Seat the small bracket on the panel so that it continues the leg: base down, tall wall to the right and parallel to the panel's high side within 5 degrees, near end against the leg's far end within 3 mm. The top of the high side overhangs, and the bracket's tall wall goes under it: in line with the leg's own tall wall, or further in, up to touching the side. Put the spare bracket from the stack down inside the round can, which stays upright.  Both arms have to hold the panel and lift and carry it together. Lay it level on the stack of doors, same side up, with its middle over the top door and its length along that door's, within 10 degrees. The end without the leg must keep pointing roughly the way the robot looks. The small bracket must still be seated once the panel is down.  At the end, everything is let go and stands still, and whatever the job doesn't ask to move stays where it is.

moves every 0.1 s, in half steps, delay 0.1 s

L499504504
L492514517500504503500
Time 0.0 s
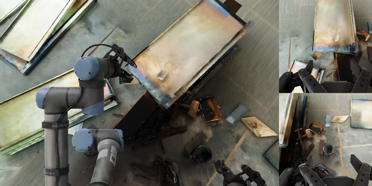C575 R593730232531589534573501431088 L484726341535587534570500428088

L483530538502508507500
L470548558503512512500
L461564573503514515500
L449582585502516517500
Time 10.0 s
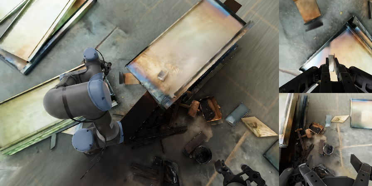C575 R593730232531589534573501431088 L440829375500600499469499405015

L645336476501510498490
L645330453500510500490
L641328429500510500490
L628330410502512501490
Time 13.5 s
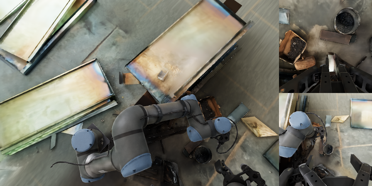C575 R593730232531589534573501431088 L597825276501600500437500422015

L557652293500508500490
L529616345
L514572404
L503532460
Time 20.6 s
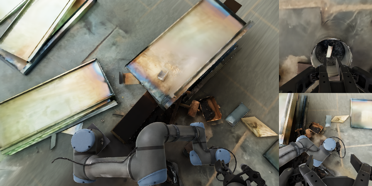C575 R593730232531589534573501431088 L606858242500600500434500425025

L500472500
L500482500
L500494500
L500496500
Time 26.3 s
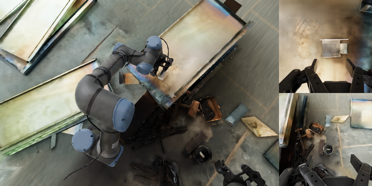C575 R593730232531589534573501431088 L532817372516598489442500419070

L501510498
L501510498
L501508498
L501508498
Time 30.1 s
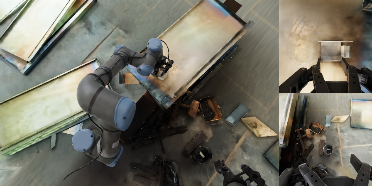C575 R593730232531589534573501431088 L532820371516598488442500419051

L502496501
L502496501
L502496501
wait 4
L507500491500504500490
L513500483500506500490
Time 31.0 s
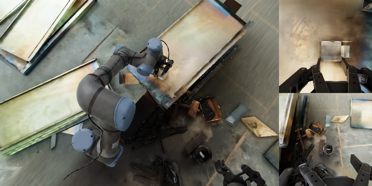C575 R593730232531589534573501431088 L533820371516598488442500419051

L520502475500508500490
L518504473500508500490
L519504472500508500490
L519504472500508500490
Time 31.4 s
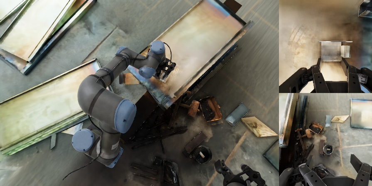C575 R593730232531589534573501431088 L536820366516598488438500422051

L521502473498508499490
L513502483
L513502483498506499490
L516502479500506500490
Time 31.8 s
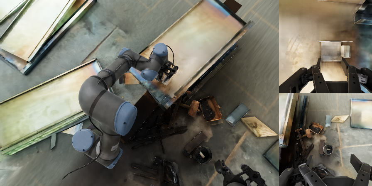C575 R593730232531589534573501431088 L539820363516598487435500424051

L521504473500508500490
L519504472500508500490
L518504473500508500490
L519504472500508500490
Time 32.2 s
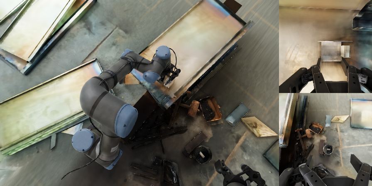C575 R593730232531589534573501431088 L543821358515598486431500428051

L518504473500508500490
L512504481500506500490
L511504483
L512504484
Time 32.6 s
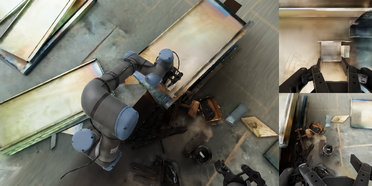C575 R593730232531589534573501431088 L546821355515598486428501430051

L513506480
L512506484
L511506483
L511506486
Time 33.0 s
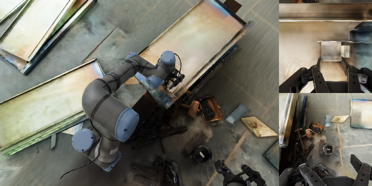C575 R593730232531589534573501431088 L548821351515598486428501430051

L510506487
L507506488
L507506488
L506506489
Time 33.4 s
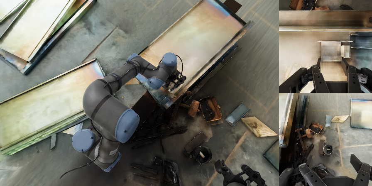C575 R593730232531589534573501431088 L550821349515598486428501430051

L506506492
L505506491
L505506491
L503506492
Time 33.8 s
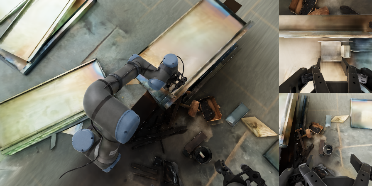C575 R593730232531589534573501431088 L551822348515598486428501430051

L503504492
L503506492
L503506492
L502506494
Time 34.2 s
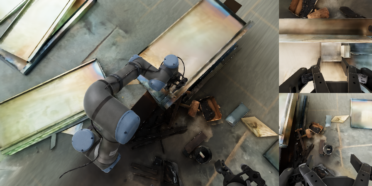C575 R593730232531589534573501431088 L552822347515598486428501430051

L502504494
L502504494
L502504494
L504506495
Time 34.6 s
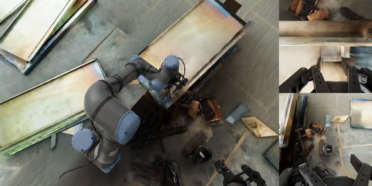C575 R593730232531589534573501431088 L552822346515598486428501430051

L504506495
L505506494
L504504495
L502504497
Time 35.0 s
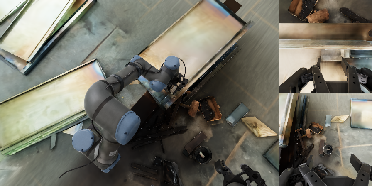C575 R593730232531589534573501431088 L553822346515598486428501430051

L500504497
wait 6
L497500498
L494500495
L492500494
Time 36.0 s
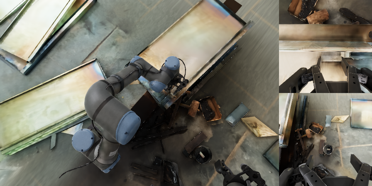C575 R593730232531589534573501431088 L553823345515598486428501430051

L492500494
L492500494
L491500495
L492500497
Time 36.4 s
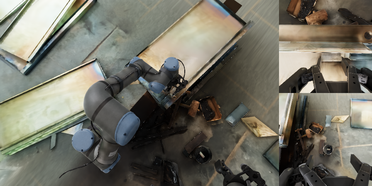C575 R593730232531589534573501431088 L552823344515598486428501430051

L494500498
L494500498
L492500497
L492500497
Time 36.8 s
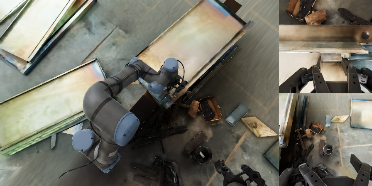C575 R593730232531589534573501431088 L551823343515598486428501430051

L492500497
L494500498
L494500498
L494500498
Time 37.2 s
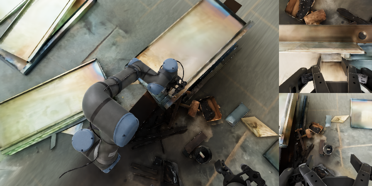C575 R593730232531589534573501431088 L550823342515598486428501430051

L492500497
L492500497
L494500498
L494500501
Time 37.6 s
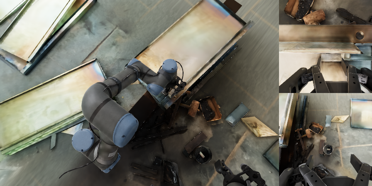C575 R593730232531589534573501431088 L550823342515598486428501430051

hold
hold
hold
hold
L496500499
L494500498
L494500498
L494500498
L496500499
L496500499
L496500499
L496500499
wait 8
L497500500499500502514
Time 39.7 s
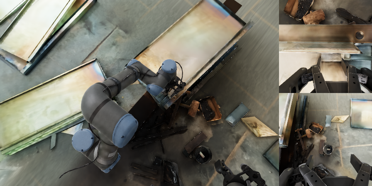C575 R593730232531589534573501431088 L549823341515598486428501430051

L497500500499500502512
L497500500499500502512
L498500503500500500508
hold
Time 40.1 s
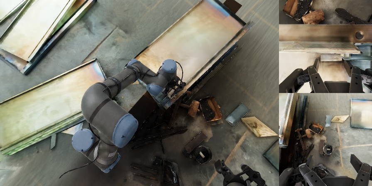C575 R593730232531589534573501431088 L549823341514598485428500430063

hold
hold
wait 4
L499486502
L498476503
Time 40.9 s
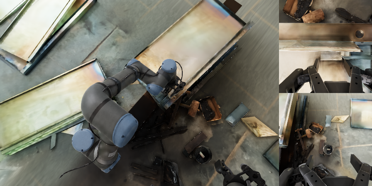C575 R593730232531589534573501431088 L549823341514598485428500430063

L496466505
L496466505
L495464506
L495466506
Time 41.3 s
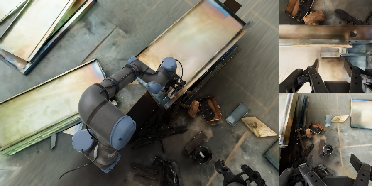C575 R593730232531589534573501431088 L548817342514598485428500430063

L495468506
L496468505
L496466505
L496464505
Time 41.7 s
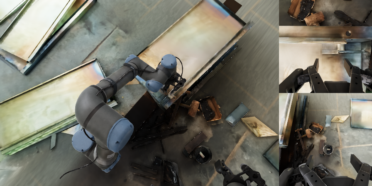C575 R593730232531589534573501431088 L547812343514598485428500430063

L495464506
L495466506
L496480505
L499490502
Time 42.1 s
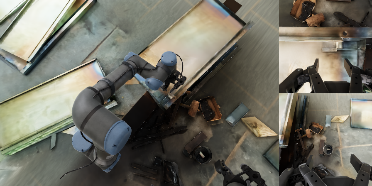C575 R593730232531589534573501431088 L546806344514598485428500430063

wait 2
L501498506500498500500
L504496521502492501500
L507496543500480503500
L507498566501470506500
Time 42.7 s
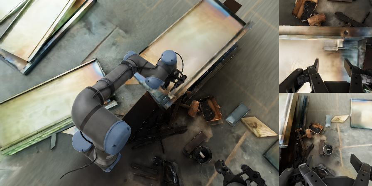C575 R593730232531589534573501431088 L547805347515598486432500427063

L508498587499460507500
L507496605499454507500
L506496619499446507500
L503498629499442507500
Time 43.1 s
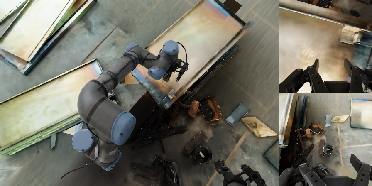C575 R593730232531589534573501431088 L548804365514599490455498411063

L499500638501436508500
L492502643501434508500
L487504647501432508500
L483506646501432506500
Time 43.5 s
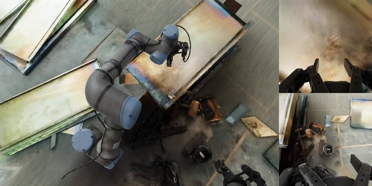C575 R593730232531589534573501431088 L548804391512599496495497400063

L477510644501432506500
L471510635502432504500
L468512627502436504500
L466514615502442504500
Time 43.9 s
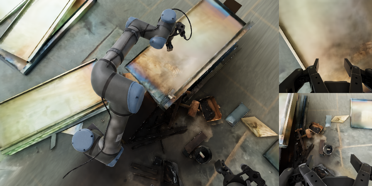C575 R593730232531589534573501431088 L543805416510600502537499407063

L468514604500448503500
L470512588502454501500
L473512570502462501500
L478510551502472501500
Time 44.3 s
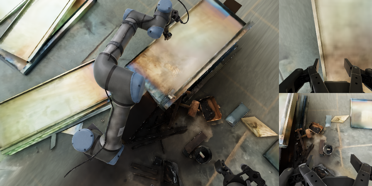C575 R593730232531589534573501431088 L538807433507600506563500422063

L485508532500482500500
L493506512500492500500
L498504503
hold
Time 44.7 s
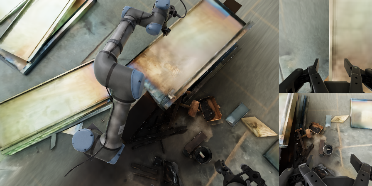C575 R593730232531589534573501431088 L536808437507600507569500427063

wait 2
R502498504
R508490522
R517478546
R529466573
R538460598499502502500
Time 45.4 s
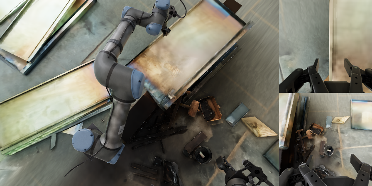C575 R596726239531589534573501431088 L536808437506600507569500427063

R546460624
R550464648
R556472670
R560482691499502502500
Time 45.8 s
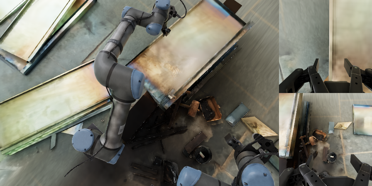C575 R605720264531589534572501431088 L536808437506600507569500427063

R561500709
R558520722
R555542730499502502500
R548564735
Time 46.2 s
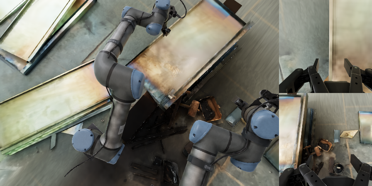C575 R615722304530590533572501430088 L536808437506600507569500427063

R544586734499504502500
R534610727
R526628718497504500500
R516642702
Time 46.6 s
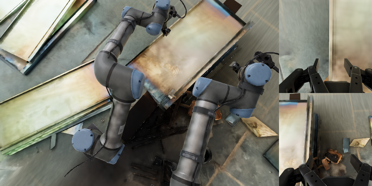C575 R622740346530590531570501429088 L536808437506600507569500427063

R509648684
R502654661
R498650640
R493642616499502502500
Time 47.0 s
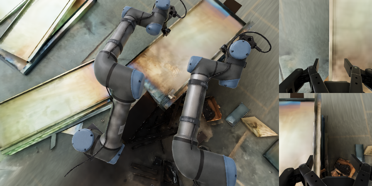C575 R623767377530590531570501428088 L536808437506600507569500427063

R492626592
R490606571
R492582549
R494550531
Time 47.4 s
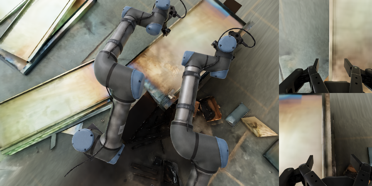C575 R622787391530591530569501428088 L536808437506600507569500427063

R497524513
R499506504
hold
hold
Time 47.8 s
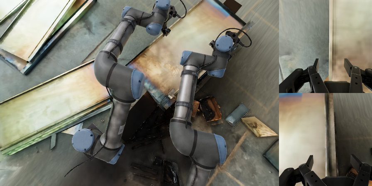C575 R621790393530591530569501428088 L536808437506600507569500427063

hold
R500514500498502499483 L500506500500500500478
R500526500498502499483 L500514500500500500478
R501534498500502500483 L500520500500500500478
R501534498 L501520498500500500494
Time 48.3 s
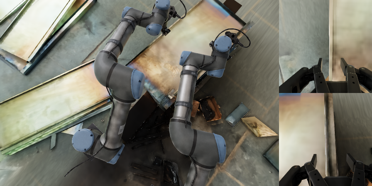C575 R621793393531591529568500427071 L536810437506600507569500427040

R500530497 L501518498
R501524498 L500516500
R502526497 L500516500
R501522498 L500514500
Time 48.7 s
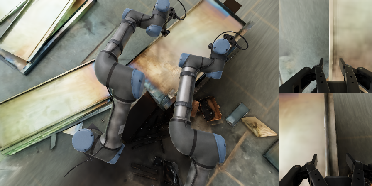C575 R621798393531591530568501427071 L536812437507600507568500427040

R502522497 L498512499
R501518498 L498512499
R501514498 L498508499
R501514498 L500510500
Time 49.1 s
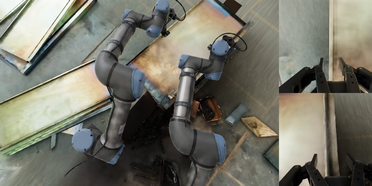C575 R621801393531591530568501427071 L536814437507600507569500427040

R501514498 L500512500
R501514498 L500514500
R501514498 L500512500
R501512498 L498510499
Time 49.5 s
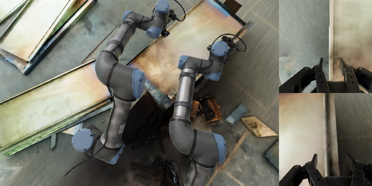C575 R621803393531591530568501427071 L536816437507600507569500427040

R501512498 L498510499
R501510498 L498510499
R501510498 L500508500
R501508498 L500508500
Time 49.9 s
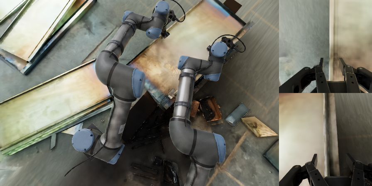C575 R621805393531591530568501427071 L536818437507600507569500427040

R501510498 L500508500
R501510498 L500508500
R501508498 L500506500
R501508498 L498506499
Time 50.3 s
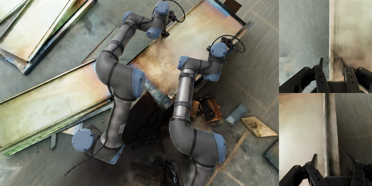C575 R621806393531591530568501427070 L536819437507600507569500427040

R501508498 L498508499
R501508498 L498508499
R501508498 L500506500
R501508498 L500506500
